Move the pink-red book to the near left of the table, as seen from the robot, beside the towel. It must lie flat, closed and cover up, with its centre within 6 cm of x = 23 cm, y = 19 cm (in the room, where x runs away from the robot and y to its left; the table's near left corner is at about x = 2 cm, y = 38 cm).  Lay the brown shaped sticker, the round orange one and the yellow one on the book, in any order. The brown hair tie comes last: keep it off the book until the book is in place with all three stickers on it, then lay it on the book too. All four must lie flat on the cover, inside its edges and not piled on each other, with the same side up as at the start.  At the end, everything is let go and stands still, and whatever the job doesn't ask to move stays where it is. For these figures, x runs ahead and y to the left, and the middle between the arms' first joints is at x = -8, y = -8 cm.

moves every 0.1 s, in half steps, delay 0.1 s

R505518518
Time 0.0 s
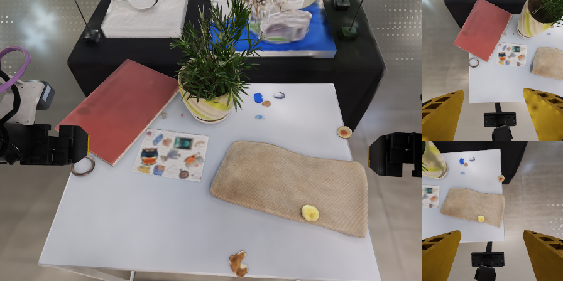C559 R577606303502589545600501492093 L423605313502588547600500496093

R509536536496500500500
R515554555 L494514505498506501500
R520562569496500500500 L488530511495512503500
R519560571497500499500 L484540517493518504500
R519556571499498498500 L476552528493524504500
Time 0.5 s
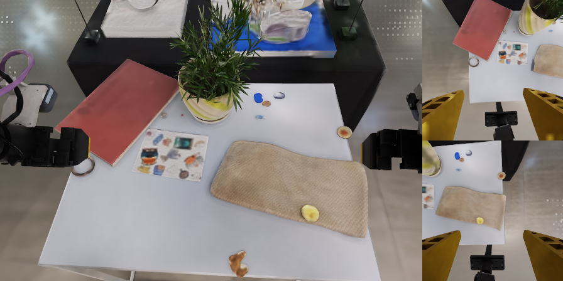C559 R579616310501592540600503492093 L422608313502589545600501494093

R518556574499498498500 L473562534494532505500
R516556570 L474566536494536505500
R517558572499498498500 L473566539494538505500
R514560571499498498500 L474564541494540505500
R514558571499498498500 L473564539494540505500
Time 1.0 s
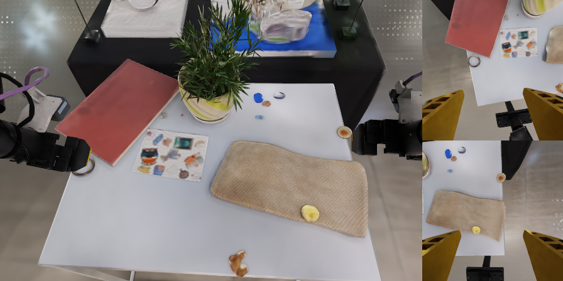C559 R582628322500593536600503492093 L416621317505593536598503478093

R514558571499496498495 L472568537494540505500
R515558573498496496495 L471570535494540505500
R515552573498496496500 L473568534493538504500
R517548577500496496500 L473570534493538504500
R519540580502496495500 L472572533491540505500
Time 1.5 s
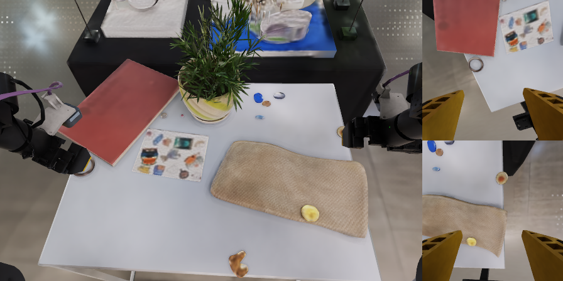C559 R585643333498595530600505492089 L410635324508596527590505457093

R518538578504496494500 L473570530491538505500
R518542578502496495500 L470572529491538505500
R517546577500496496500 L465572529489538505500
R516546575500496496500 L463568528489536505500
R516550575498496496500 L461566529490536507500
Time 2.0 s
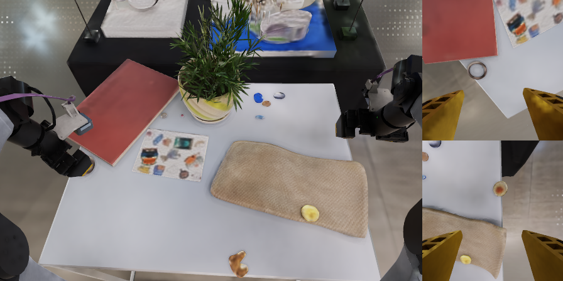C559 R588654346497596527600505492089 L405651330511598516579502438093

R516550570497496495500 L458558533492536511500
R514548567497496495500 L458552533494534510500
R508534546497496495500 L465536525496526509500
R506528537496496497495 L471530517495522507500
R506522533496496497495 L473524514494520505500
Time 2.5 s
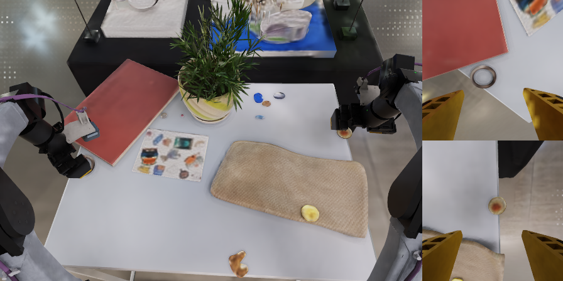C559 R591665358497597526600505492088 L400664335509599509565501424093

R505524531496496497500 L473524514494518505500
R500530518492496497500 L476526510493516504500
R498528510490496498500 L478522505493512504500
R497522508490496498500 L479516504495510503500
R498518505490496498500 L482514505495508503500
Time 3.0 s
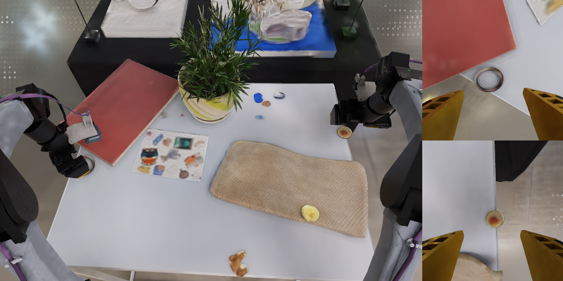C559 R593669365498596528600504493085 L397669338507600506558500418093

R496520502490496498500 L482514505495508503500
R496522500490496498500 L482516505494508501500
R495524498488496499500 L483514502494508501500
R495518496490496498500 L486510498496506500500
R495514494490496498500 L488504495
